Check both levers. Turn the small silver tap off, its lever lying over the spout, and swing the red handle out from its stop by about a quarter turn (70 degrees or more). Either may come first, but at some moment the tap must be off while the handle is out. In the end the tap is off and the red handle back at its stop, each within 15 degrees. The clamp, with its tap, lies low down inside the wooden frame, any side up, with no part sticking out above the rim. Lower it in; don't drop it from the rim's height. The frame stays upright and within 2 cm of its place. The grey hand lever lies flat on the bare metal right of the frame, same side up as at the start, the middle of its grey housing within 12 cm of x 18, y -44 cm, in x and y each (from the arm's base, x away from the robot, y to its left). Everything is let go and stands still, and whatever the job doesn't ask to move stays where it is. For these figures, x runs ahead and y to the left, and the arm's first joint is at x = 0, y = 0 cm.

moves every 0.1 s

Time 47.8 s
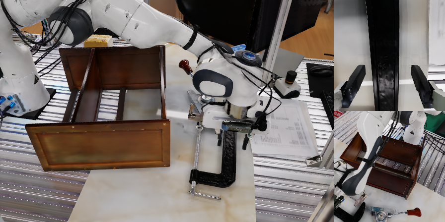C542 R552687412500600501598500481071e442589448

hold
hold
R498499500
R498499500
R498499500
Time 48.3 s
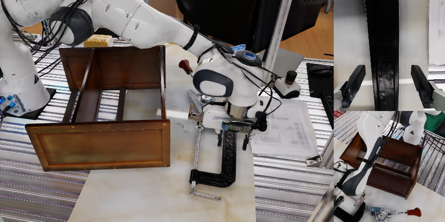C542 R552687412500600500598500480071e443589448

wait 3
R500502501
R500505501
R500508501
R500510501501499500500
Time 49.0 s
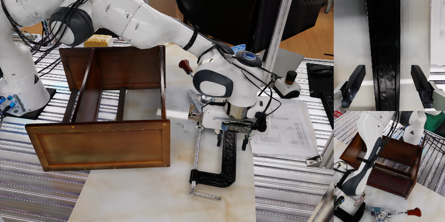C542 R552688412499600501598501480071e443590448

R500510501
R501510501
R502510500
R503508500
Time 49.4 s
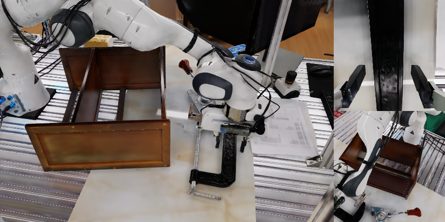C542 R551690413498600501598502480071e443591448

R504509500
R504510500500498498500
R504509500500498498500
R504510500500498498500
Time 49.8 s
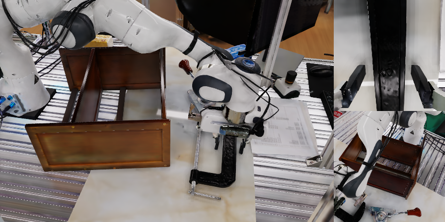C542 R550693413498600501598503480071e443592448

R505511500500498497500
R506510500500498497500
R506511500500497497500
R505513500500497497500
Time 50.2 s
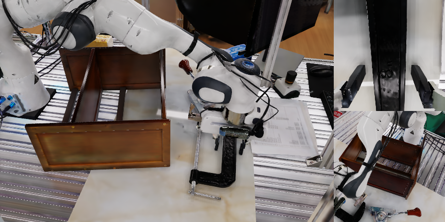C542 R551693413498600501598502480071e443593448

R505514500500497497500
R505517501500497498500
R504520501500497498500
R503521501500497498500
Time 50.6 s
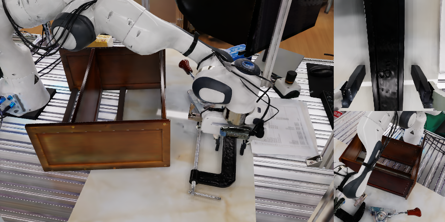C542 R551693412499600501598502480071e443593448

R500500500500500500500
R500500500
hold
hold
R500499500500500500489
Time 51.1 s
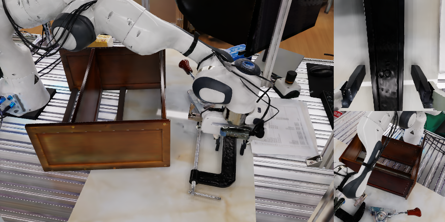C542 R551693412498600501598502480071e443593448

R500497500500500500489
R500497500500500500460
R500498500500500500460
R501498500500500499460
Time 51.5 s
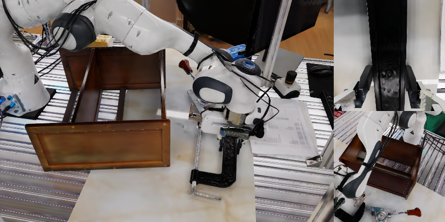C542 R551693412498600501598502480046e443593448

R502498500500500499460
R502498500500500499460
R502498500500500499460
R502487500
R502476500
R500455506
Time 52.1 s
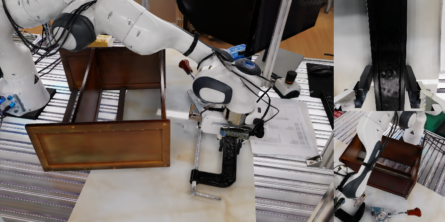C542 R551693412498600501598502480046e443593448

R499434513500499499490
R496417525500497499490
R495423525
R490416533499497500490
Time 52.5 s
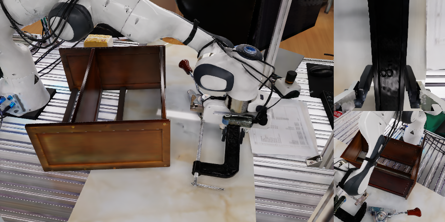C542 R553682416500600502598500482046e442585450

R487433525
R483430529499497502490
R481424533499497502490
R483434526499497502490
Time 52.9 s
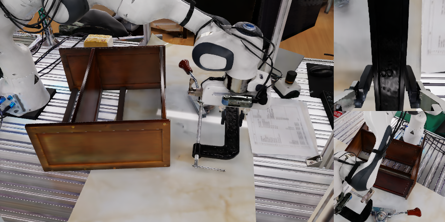C542 R552672423500600502599500484046e440576452

R483425530499497501490
R483418534499497500490
R484430526
R483424530498497500490
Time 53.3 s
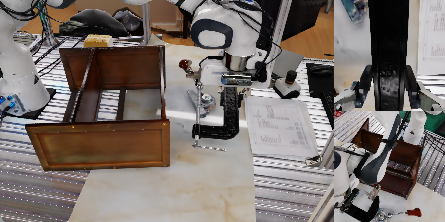C542 R550660432500600502599500487046e436567456

R481420533498496501490
R483432526498497501490
R480426530498497500490
R477422532498497499490
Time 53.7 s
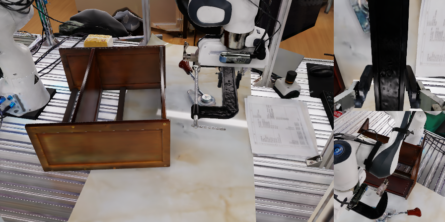C542 R548646441500600502600500491046e431558460

R478434524
R468439521
R459446518498499498490
R451451517498500498490
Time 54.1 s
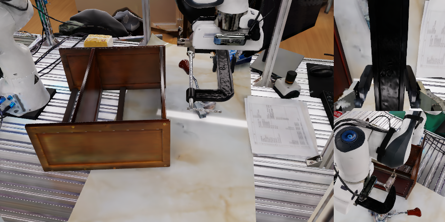C542 R543637447500600501600500493046e425550463

R444457514498500496490
R440462512499501495490
R438467509499501494490
R436470508500502494490
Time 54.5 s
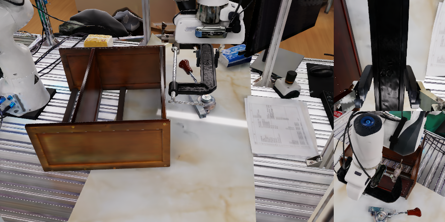C542 R531634450500600499600500493046e415541465

R436471508501503493490
R437471508501503493490
R438471509501502492490
R439470509501502492490
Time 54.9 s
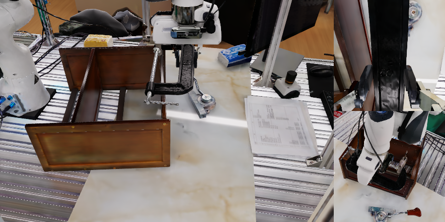C542 R516635451502600498600498491046e402533469

R440470509501501492490
R441469508501501492490
R442469506501501491490
R447469505501500491490
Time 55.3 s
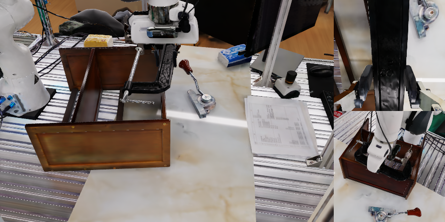C542 R500636453504600498599496489046e388528473

R459468503500500491490
R465468502500500491490
R472468502501500491490
R477469501501500491490
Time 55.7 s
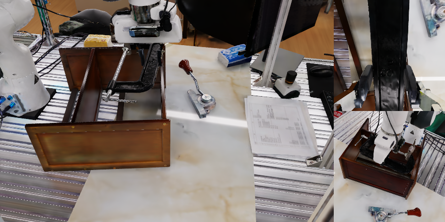C542 R487636454506600497599494488046e376525477

R480469501501499492490
R484469501501499492490
R487468501501499492490
R490468501501499492490
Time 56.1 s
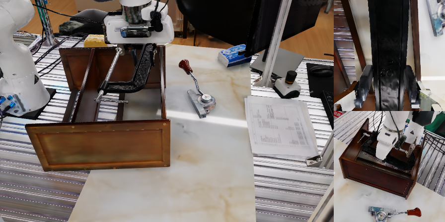C542 R482636454507600497599493488046e371525479

R491468501501499492490
R492468501501499492490
R492468502501499492490
R495468502501499492490
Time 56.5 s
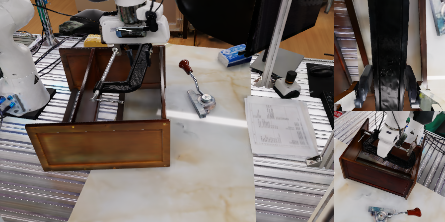C542 R479637455507600497599493488046e368525480

R498467501501499492490
R501467501501499492490
R503468501502499492490
R503468501502499492490
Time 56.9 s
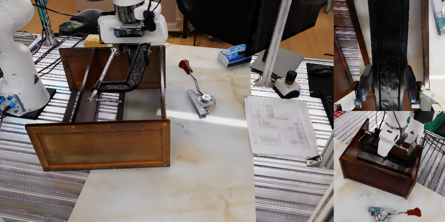C542 R478636455508600497599492488046e366525481

R503468501502499492490
R503470501501499493490
R502474501500499494490
R500481502499499496490
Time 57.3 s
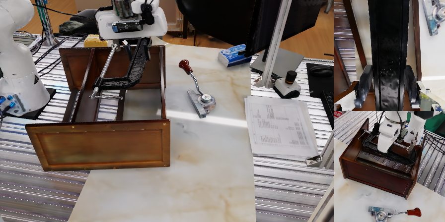C542 R479630454513599498598487488046e362525482

R499489502
R499496502
hold
R501503500
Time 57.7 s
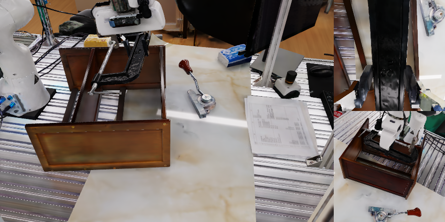C542 R478628455515599498598485489046e359526483

R503503499
R504502499
R504502499
R504502499
R505511499500501498490
R505520499500501496490
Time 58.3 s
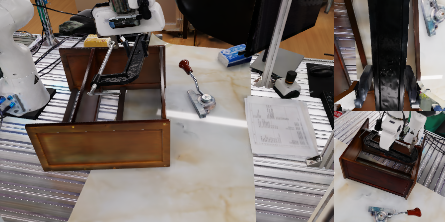C542 R477629455515599498598485489046e360526482

R506534499499501493490
R505545499498501490490
R502549500498500490490
R498552501499500491490
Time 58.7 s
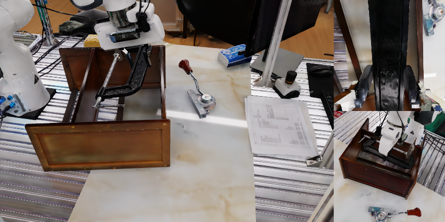C542 R479640454522597496597478489046e365525481

R495551502499500492490
R495539502499500494490
R494538501499499495490
R492539501499499496490
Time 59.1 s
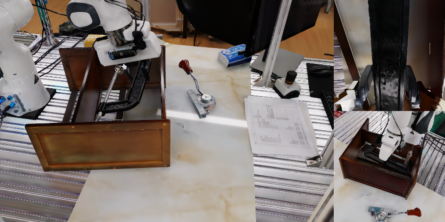C542 R477654455526597496596474488046e373525478

R494529500499499496490
R493532501499499497490
R492534501
R493536502499499499490
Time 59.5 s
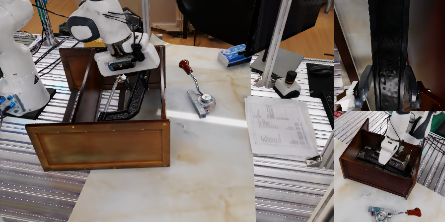C542 R476663454526596496596474487046e382526475

R492538502499499501490
R492537502499498503490
R493534502500499504490
R495530501500499505490
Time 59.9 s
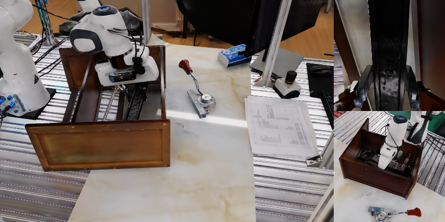C542 R474675454521598497597479488046e393529471

R496526502500499505490
R497518503500499503490
R495516506500499503490
R493514507500499503490
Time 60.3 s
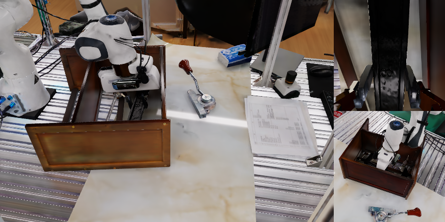C542 R475680453517599497598483488046e399532469

R492511508
R492510508
R492509508500499502490
R492508508
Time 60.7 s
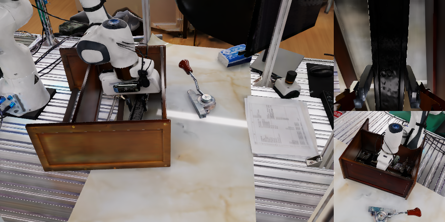C542 R474684453514599498598486488046e403533468

R492509508
R492509508500499502490
R491509508
R492508508
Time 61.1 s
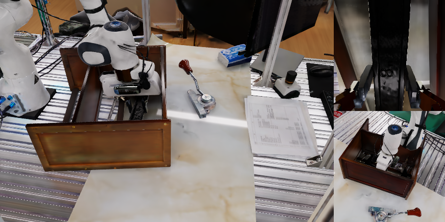C542 R474686452513599498598487488046e404534468

R492507509
R492506509
R492506509
R492505509
R492505509
R492506509
R492506509
R492506509500499501517
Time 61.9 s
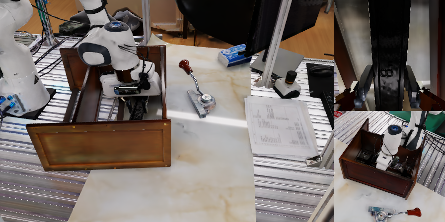C542 R474686452513599498598487488046e404534468

R492506509500499501517
R492506509500499501515
R491506509
R490507510
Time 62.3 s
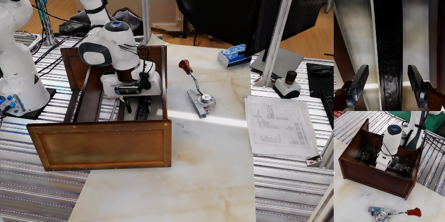C542 R475685452513599498598487488061e404534468

R489507510
R489507510
R487497510
R486487510
R482467510501499503500
R478450510501499503500
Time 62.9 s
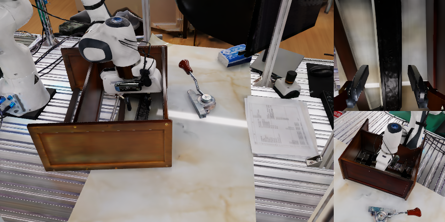C542 R475682452512599498598488488061e401533468

R474437510501499504493
R470431509501498505493
R468432508500498505491
R466438507501498507494
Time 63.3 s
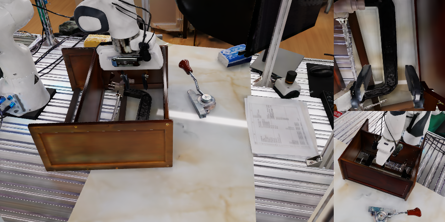C542 R474656453510600499599490487052e377526476

R467445506501499508495
R472450506501499508500
R488459510501496508500
R503467514501494507500
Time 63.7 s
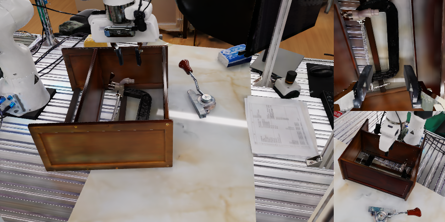C542 R471633454506600499599494489048e360525481

R518488520500492506500
R528508524499490506500
R532524525499489506500
R535535524498489507500
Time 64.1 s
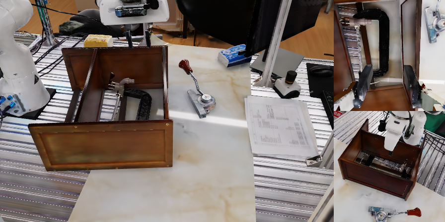C542 R480623461508600499600492497048e362525481

R538538521498489508500
R538538519497489507500
R540537517496488507500
R540536518496488506500
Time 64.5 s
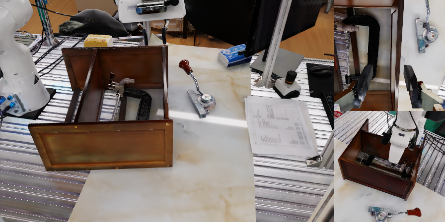C542 R493624468507600498600494506048e374525479

R539536518496488506500
R539536518496488506500
R539536519495488506500
R538536518495488506500
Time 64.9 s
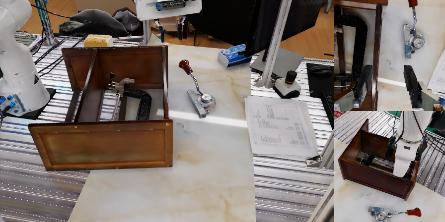C542 R506624474507600496598493516048e386527477

R539537519496488506500
R540538520496488506500
R539538519496488506500
R539544520496488506500
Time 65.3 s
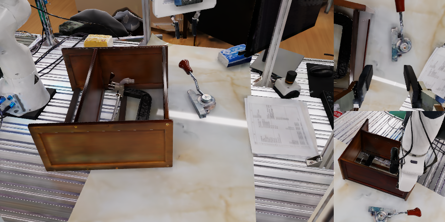C542 R518624480508600494596494526048e397530476

R539549520496488506500
R537553519496489505500
R529565516496490505500
R522574512497492505500
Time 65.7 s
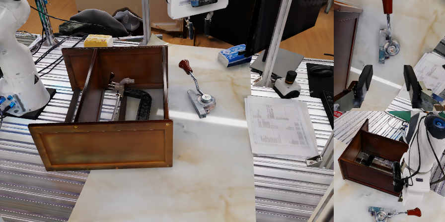C542 R528628485508599493594495533048e407535476

R515579510497493505500
R509583506498494504500
R504570504498496503500
R499571503498497503500
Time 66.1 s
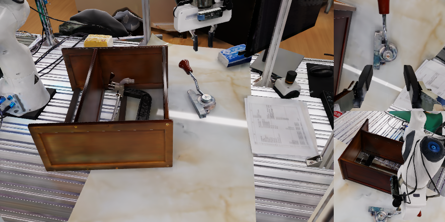C542 R533640487506599492593497537048e415540475

R496569502498497503500
R494563502498498502500
R493564502499498502500
R491563503
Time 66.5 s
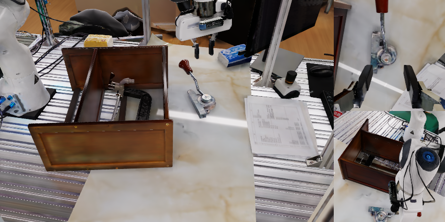C542 R534648487506600492592497539048e419543475

R489561503498499502500
R488559503498499503500
R486556503498499503500
R486553504498499502500
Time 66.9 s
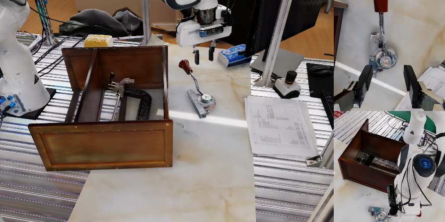C542 R535654487506600492592498539048e422545475

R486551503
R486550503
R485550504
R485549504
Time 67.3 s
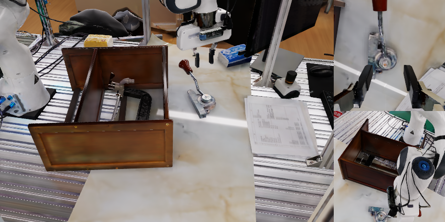C542 R535657486506599492592497539048e423546475

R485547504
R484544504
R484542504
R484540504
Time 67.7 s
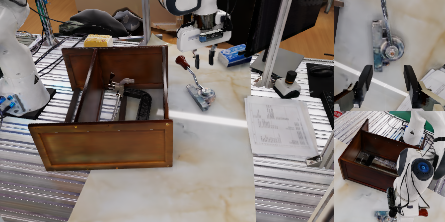C542 R535659487506599492592497539048e424547475

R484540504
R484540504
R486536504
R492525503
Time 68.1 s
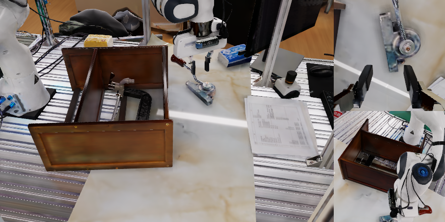C542 R531667487504599490592500539048e425549475

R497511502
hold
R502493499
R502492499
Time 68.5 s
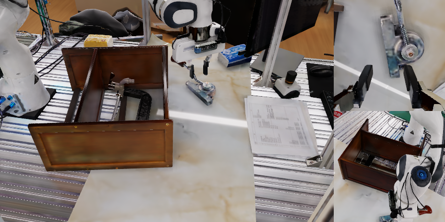C542 R531670488504599491592500540048e426550475

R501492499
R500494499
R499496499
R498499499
